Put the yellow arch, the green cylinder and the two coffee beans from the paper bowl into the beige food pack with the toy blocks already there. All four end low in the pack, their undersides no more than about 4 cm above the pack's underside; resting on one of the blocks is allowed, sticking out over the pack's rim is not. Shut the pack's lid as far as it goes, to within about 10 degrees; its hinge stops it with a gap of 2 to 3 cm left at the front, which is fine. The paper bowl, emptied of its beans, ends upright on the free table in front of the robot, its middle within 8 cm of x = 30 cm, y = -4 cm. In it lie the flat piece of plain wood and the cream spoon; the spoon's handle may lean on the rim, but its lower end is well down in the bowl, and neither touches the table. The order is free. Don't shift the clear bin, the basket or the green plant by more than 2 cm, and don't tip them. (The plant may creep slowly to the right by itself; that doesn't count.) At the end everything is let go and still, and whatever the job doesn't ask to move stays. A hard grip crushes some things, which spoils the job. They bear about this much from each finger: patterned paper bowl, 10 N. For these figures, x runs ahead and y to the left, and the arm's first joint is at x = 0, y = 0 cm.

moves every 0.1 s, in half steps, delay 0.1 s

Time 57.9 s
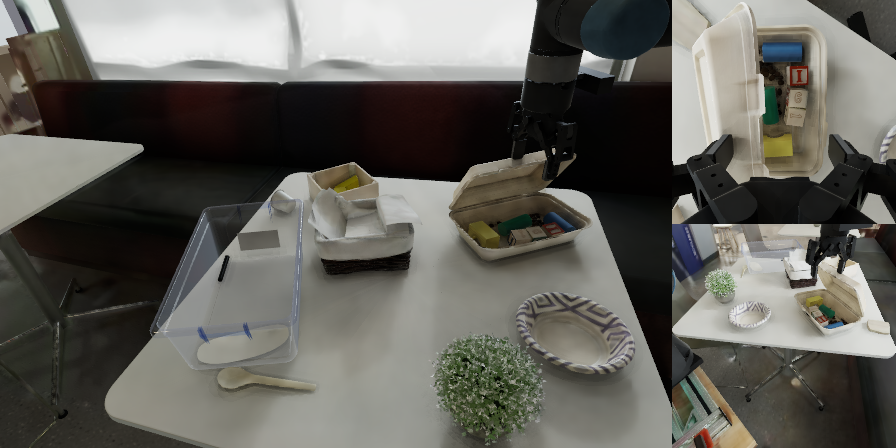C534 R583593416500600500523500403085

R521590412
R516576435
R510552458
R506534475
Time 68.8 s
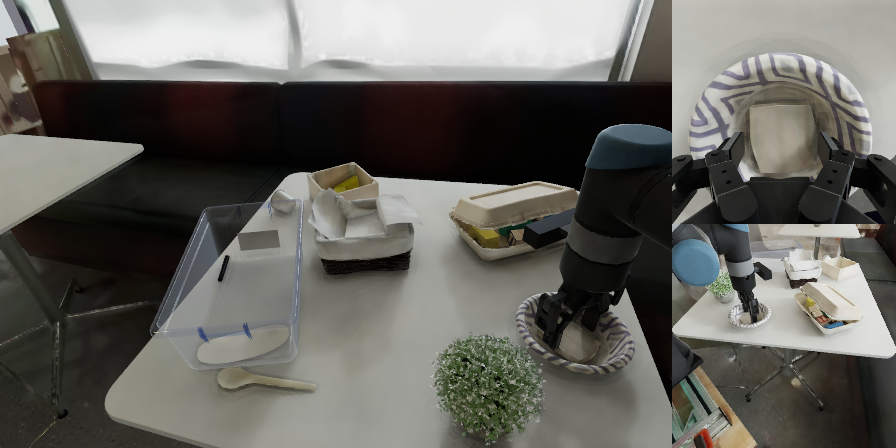C534 R578627353500600500592500539066

hold
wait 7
R500470502
R500442502
R486394500503492504500
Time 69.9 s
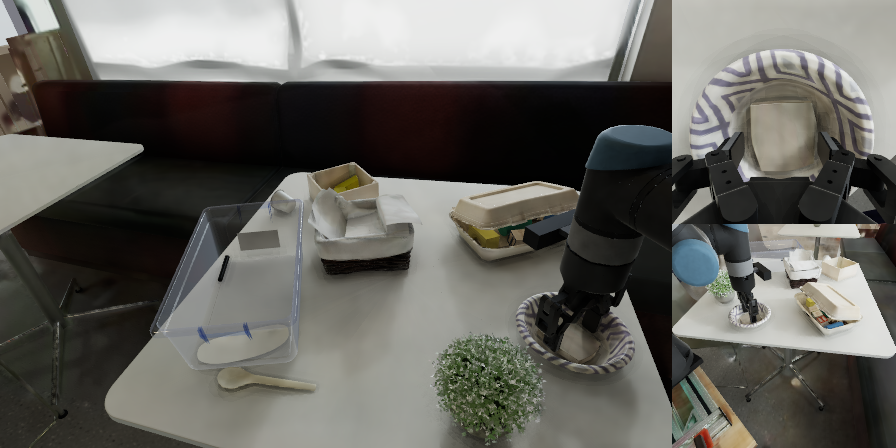C534 R578626352500600500592500539066

R469354499505486505500
R428340493508472511490
R391336486513460516490
R351362478515446522482
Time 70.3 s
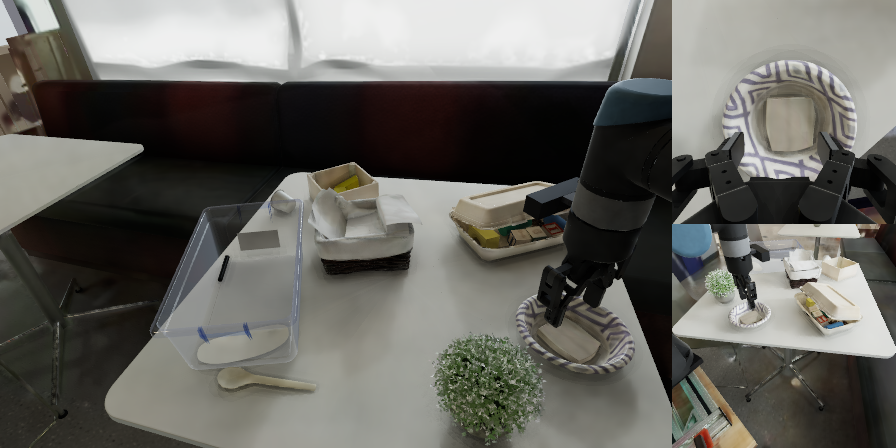C534 R574612352498600501590501544066

R320386473520436525482
R299420470523428529481
R285446468523422531483
R276474465523420533475
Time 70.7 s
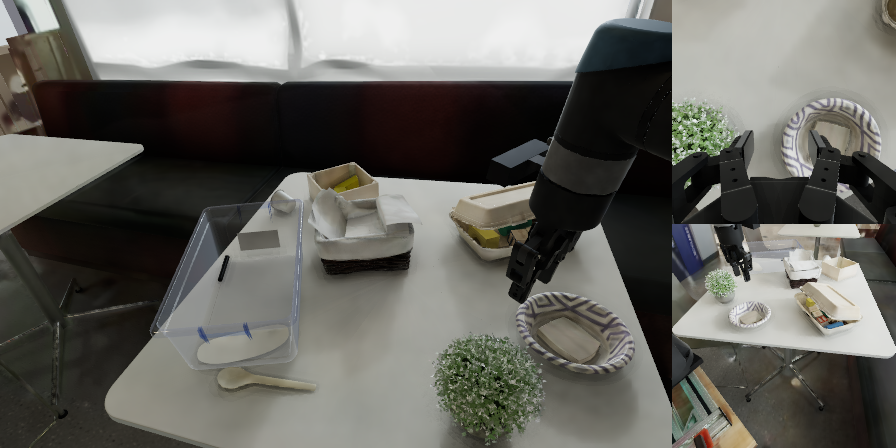C534 R554597350487599507576505565049

R272494464523418533476
R272514464523420531483
R272530464523422531485
R276548463523428529500
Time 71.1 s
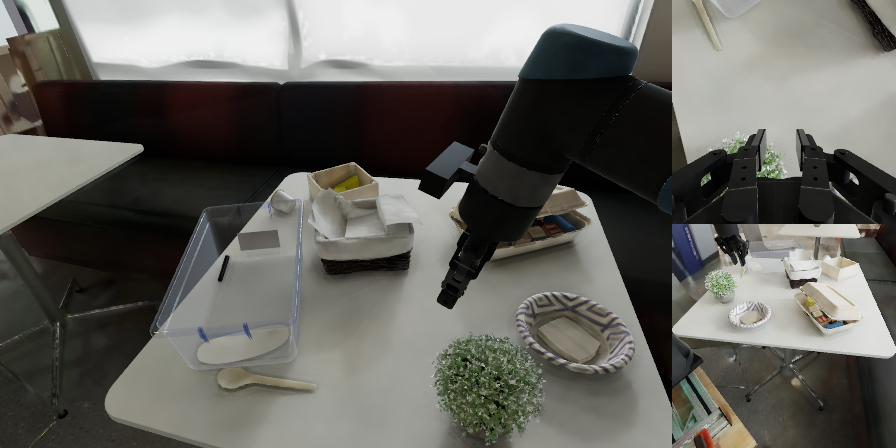C534 R527596346471595509549506587026

R280564465520434527500
R299582466515448520500
R317594469512462514500
R361596477507476509500
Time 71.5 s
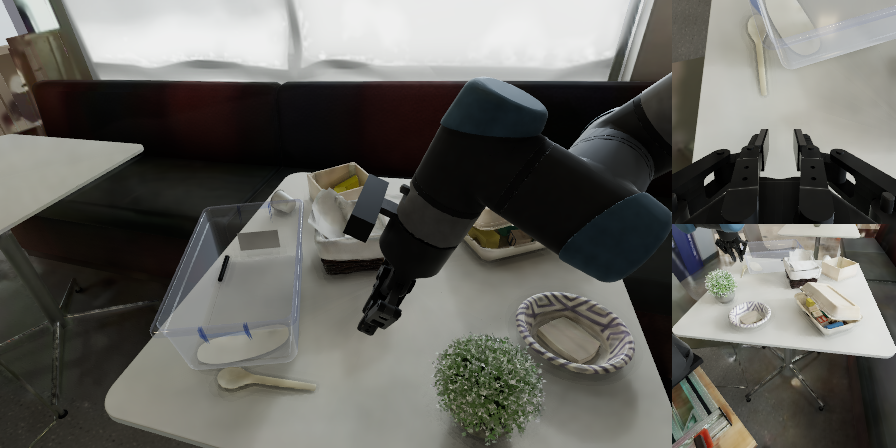C534 R501602342459591508523502597024

R398594481505486505500
R438572489503492504500
R465548493
R481528497
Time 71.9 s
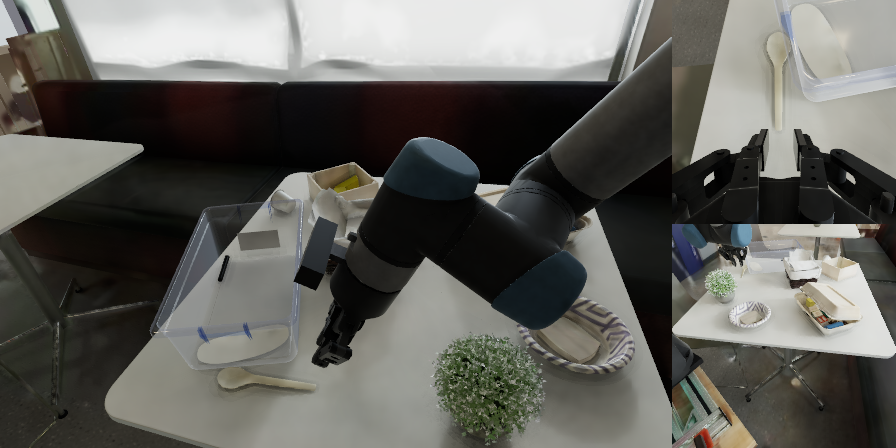C534 R488613340456589506515500599024

R490516500
R494508499
R496506501
R498504500
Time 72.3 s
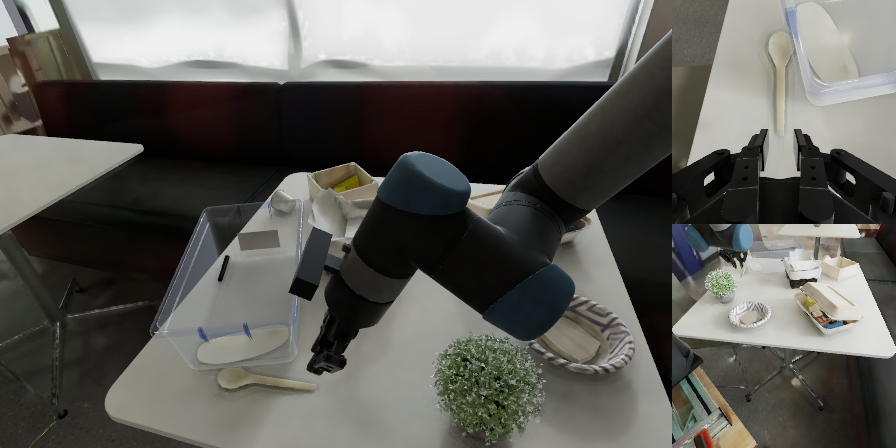C534 R486615340455589506515500599024

hold
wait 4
R486522500
R474546502
R464564503
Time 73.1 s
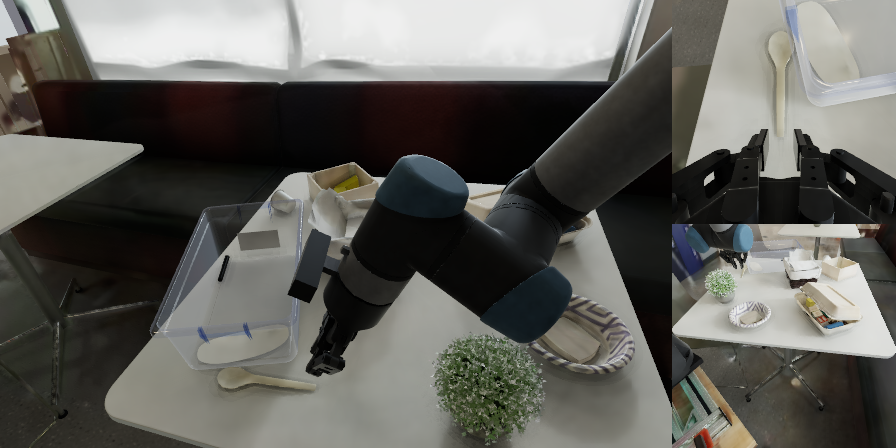C534 R485616340455589506515500599024

R458574504
R464566503
R470556505
R480538503
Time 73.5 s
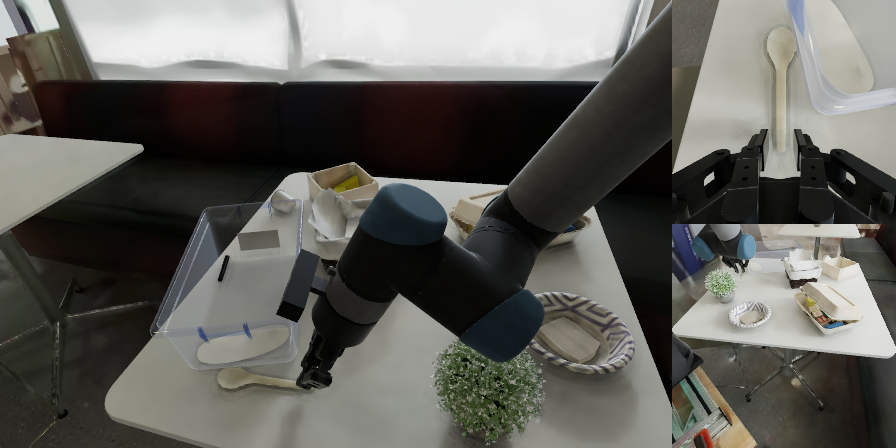C534 R481624340455589506515500599024

R488524502
R494514501
R498506500
hold
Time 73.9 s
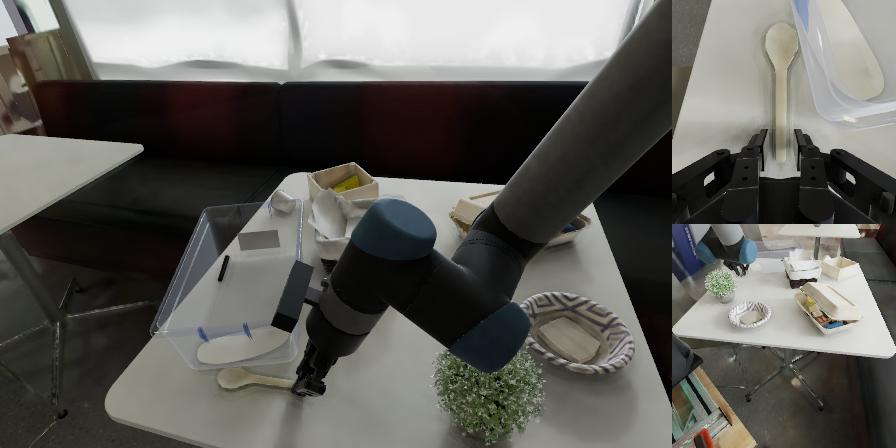C534 R479628340455589506515500599024

hold
hold
hold
R502498500500502500476
R502498500500502500476
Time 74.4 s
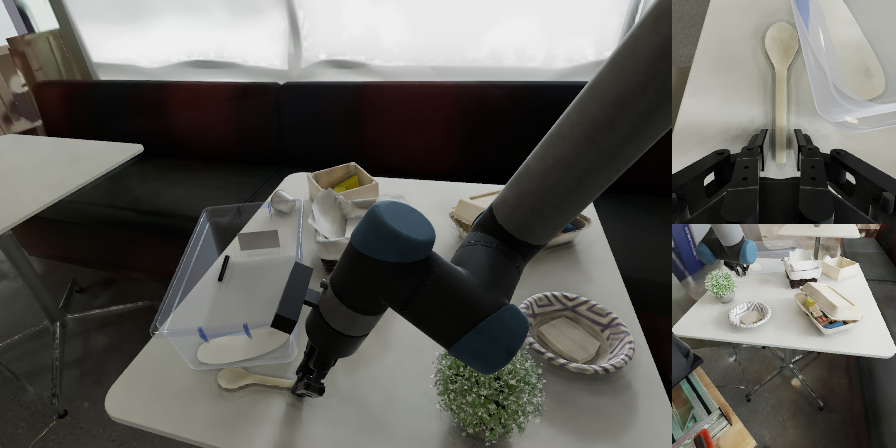C534 R479628340455589506515500599024

R500498500500502500476
hold
R502500500500500500488
R502500500500500500493
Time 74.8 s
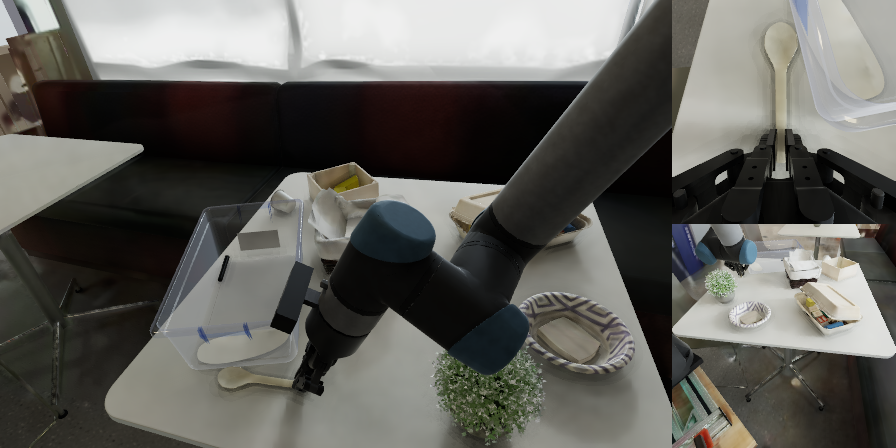C534 R479628340455589507515500599008

R500500500500500500493
R500500500500500500493
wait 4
R517478491
R532458481
R559440473
R580430466
R602428466
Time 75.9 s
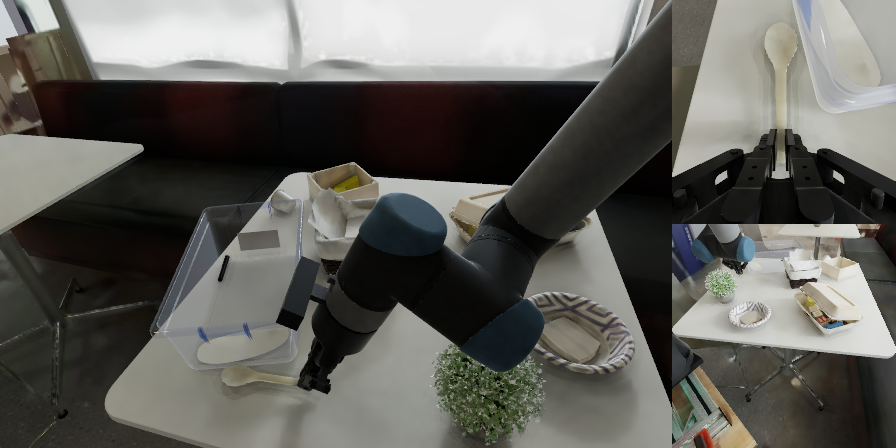C534 R482624338455589507516500599008

R615432470
R614442479
R609452485
R579468490
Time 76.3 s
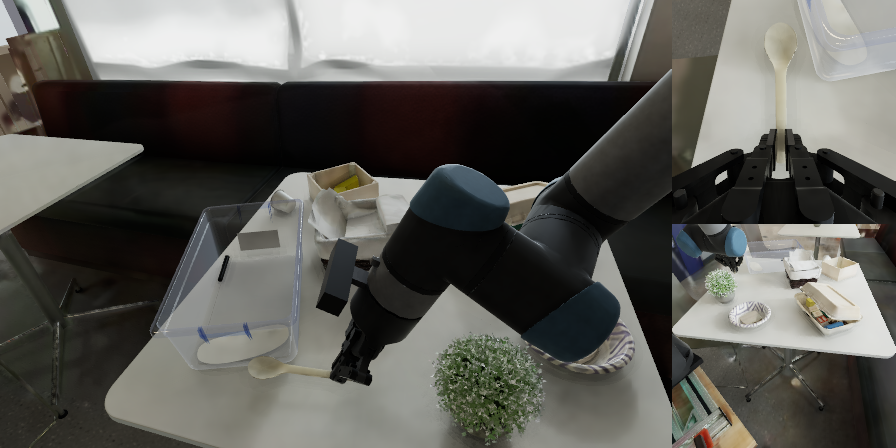C534 R495616335455589507516500599008

R552480494
R528490498
R514494500
R506498501
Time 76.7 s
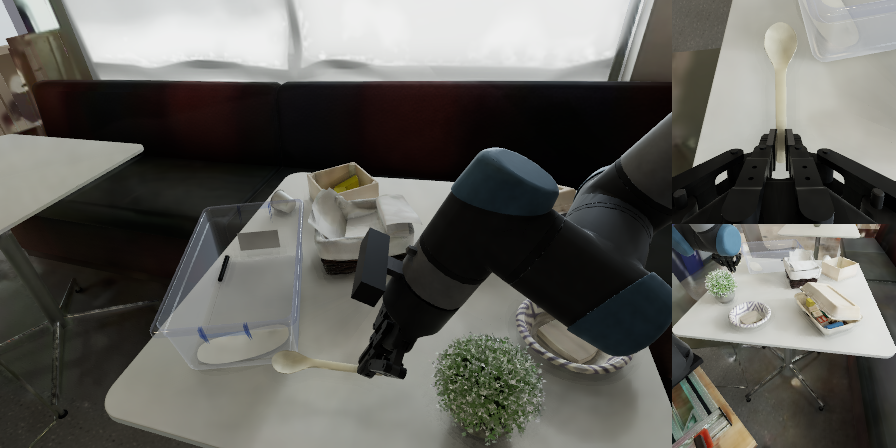C534 R503613334455589507516500599008

hold
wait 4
R512492510
R526484522
R564468547500492498493
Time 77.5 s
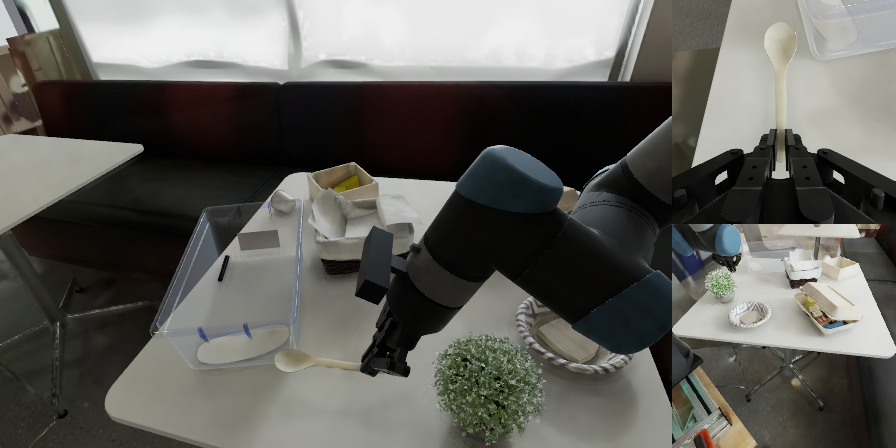C534 R504612334455589507515500599008

R595456568501484494493
R634448583501472492493
R663444590502462488493
R687448587502454486493
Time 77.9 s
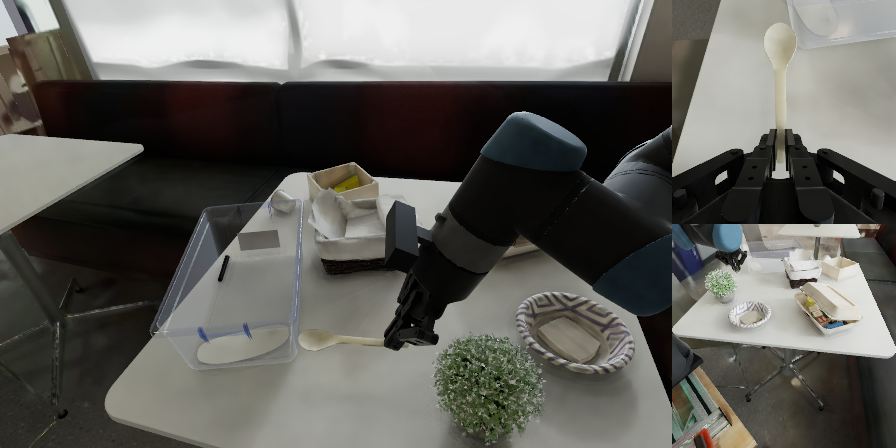C534 R514608342457590504510500600008

R702452580504446483493
R713462571504442483493
R720470564503440481493
R725482555501440482493
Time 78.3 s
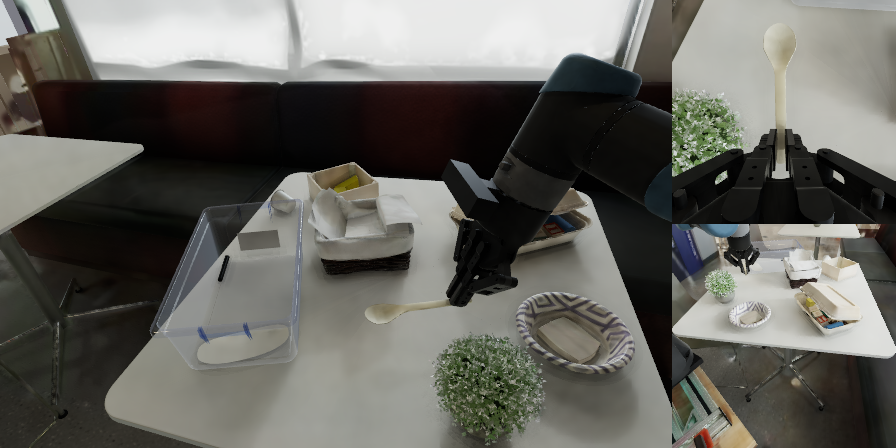C534 R538602353463593497488498599008

R726490547501442482493
R728506538502446484493
R728518534502452486493
R716542524500464490493
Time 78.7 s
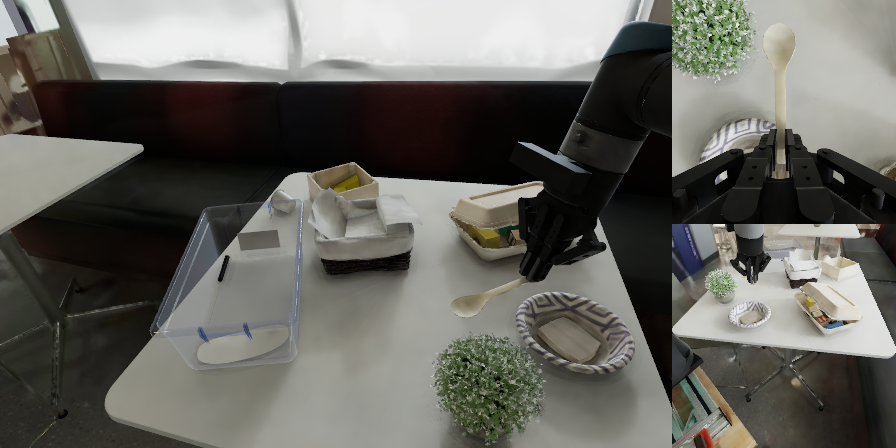C534 R565601360472596491465499594008

R703564518499476494493
R655582509499486496493
R612592503500492498493
R569586500
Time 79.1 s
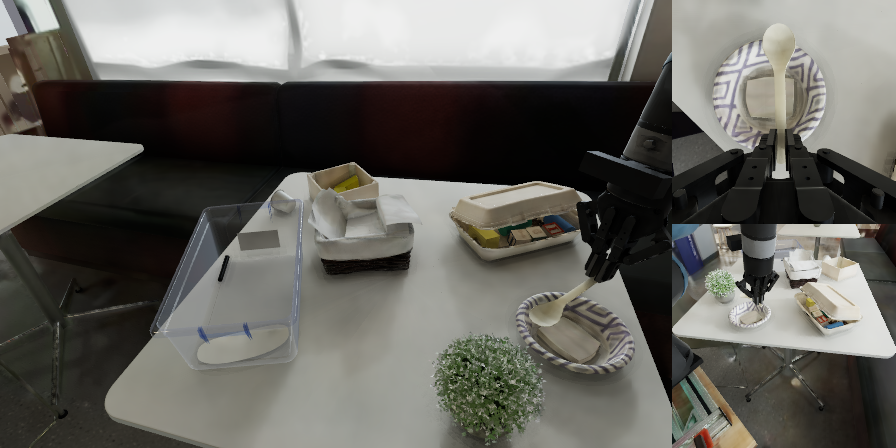C534 R589607363477596488454500589008

R538578498
R518556497500500500515
R508536497498500500515
R504520497498500500515
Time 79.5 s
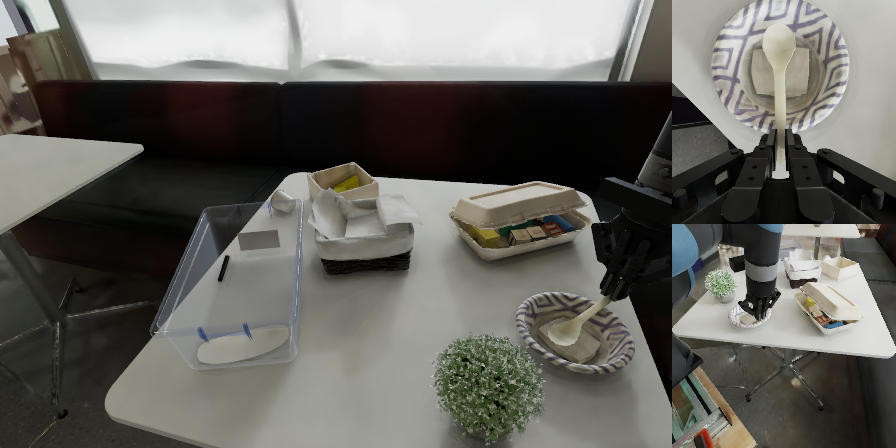C534 R595616363477597488453500588008

R502510498498500500515
R502506500500500498508
R502504500
hold
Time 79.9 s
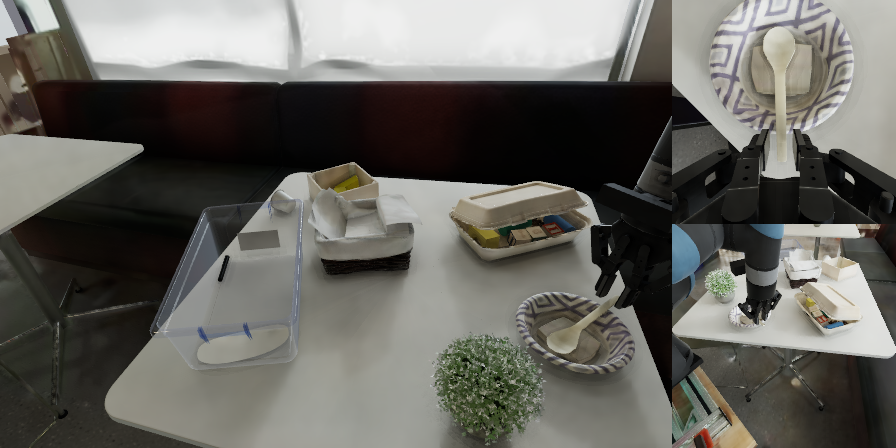C534 R595618362477596487453500588022

hold
hold
hold
hold
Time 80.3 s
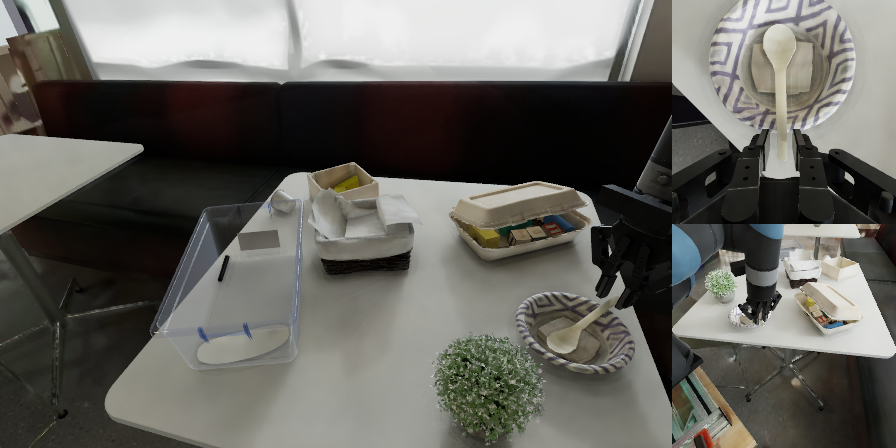C534 R596618362478597487453501588022

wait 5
R498466500500500502509
R498434500500500502509
R500384502500500502540
R500344502500500500540
R502340502500500500540
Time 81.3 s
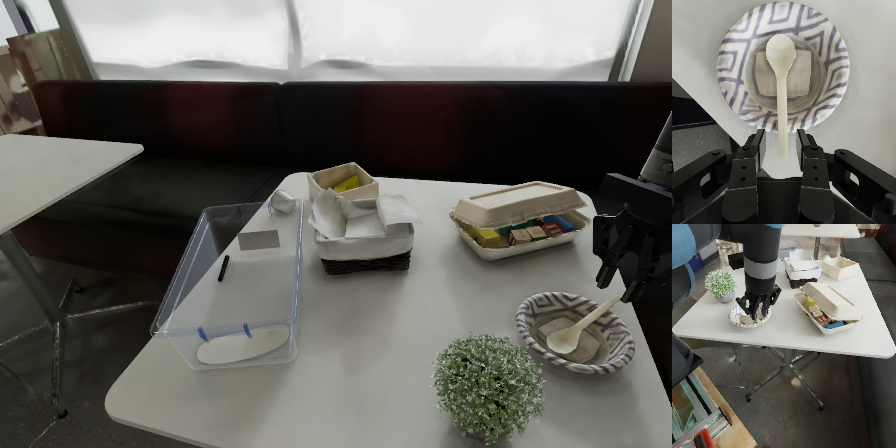C534 R595612362477596487453501588030

R500348502500500500540
R500390500502500500540
R500428502502500500527
R500458502502500500518
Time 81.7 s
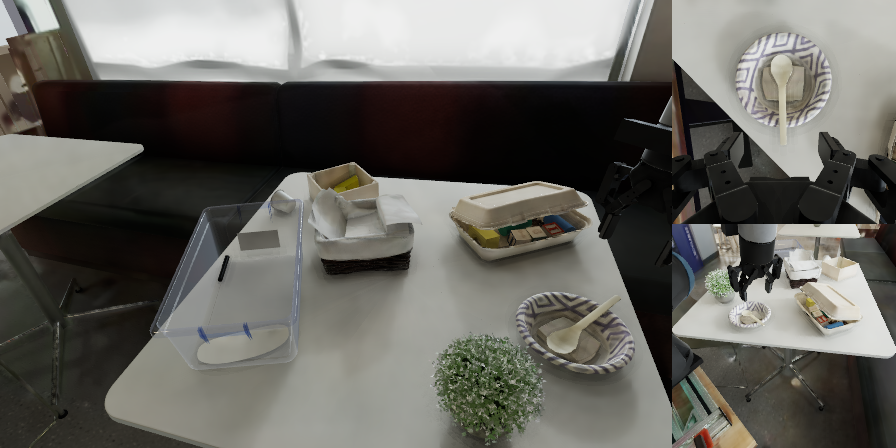C534 R595595362477596486453501588069

R500478502502500500515
R501488504502500500505
R501492504
R501496504
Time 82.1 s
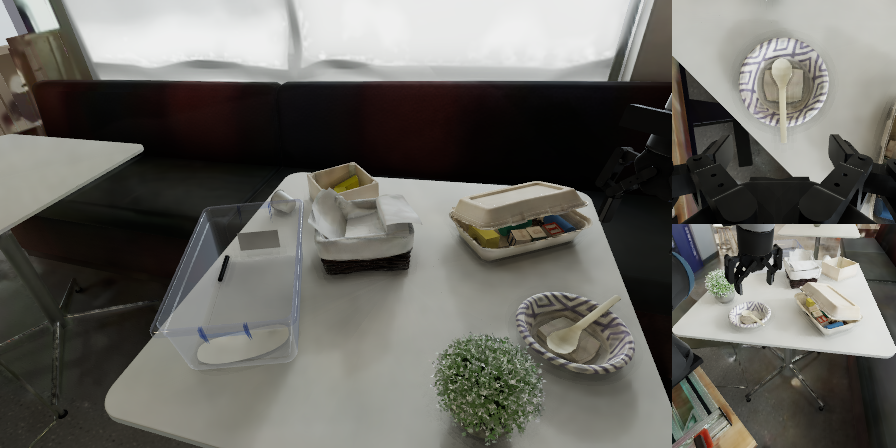C534 R595591362477596487453501588085

R500498502
hold
hold
hold
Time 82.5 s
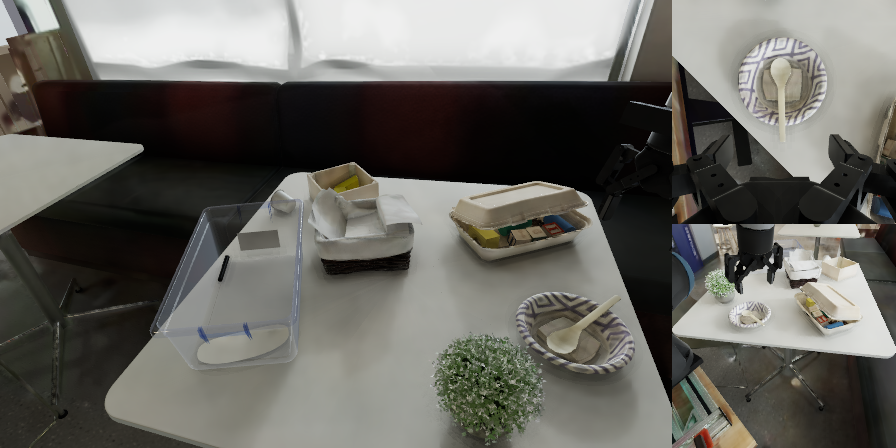C534 R595591362477597487453500588085

hold
hold
hold
hold
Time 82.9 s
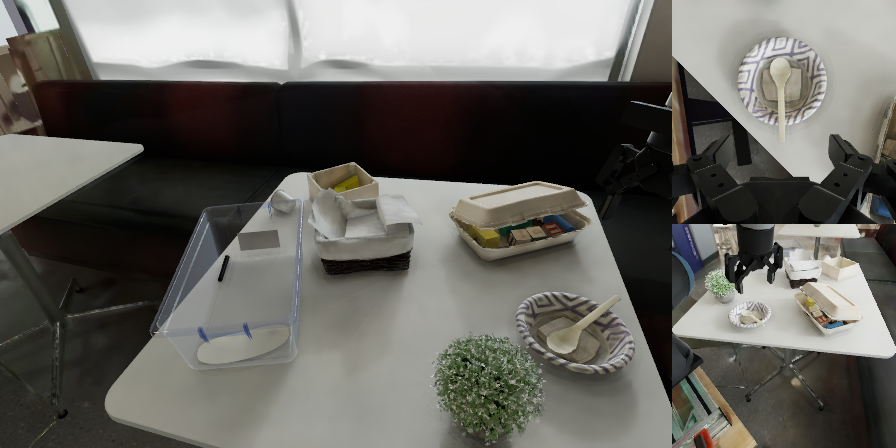C534 R595590362477597488453500588085

hold
hold
hold
hold
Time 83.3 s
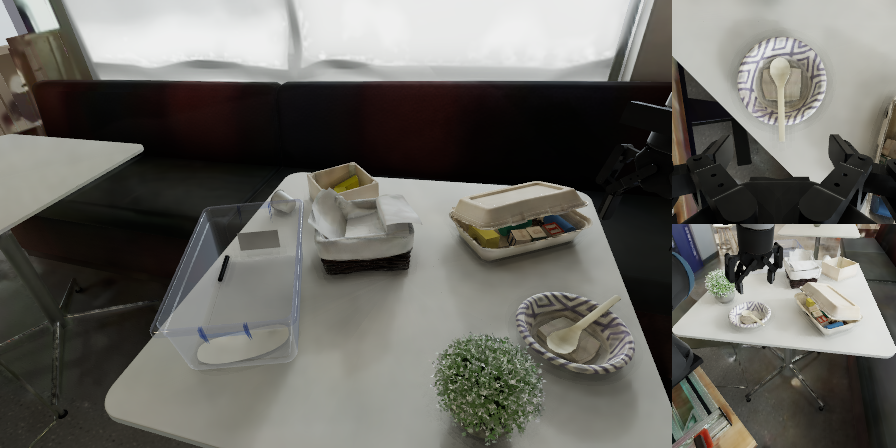C534 R595591362477597488453500588085

hold
hold
hold
hold
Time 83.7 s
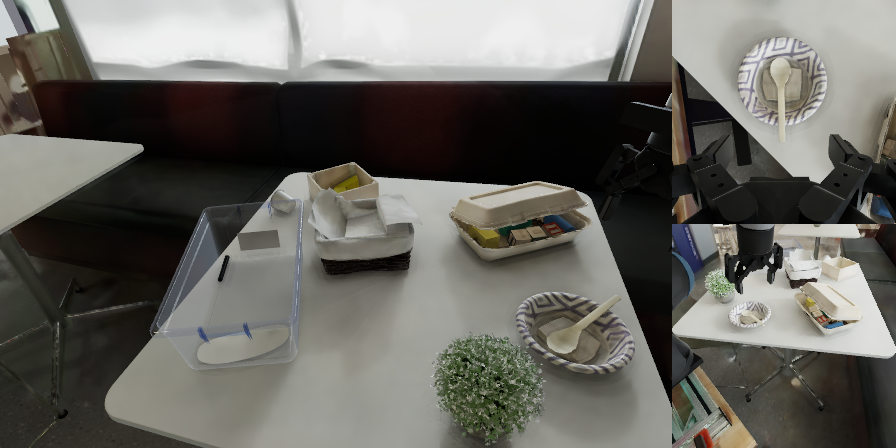C534 R595591362477597488453500588085

done
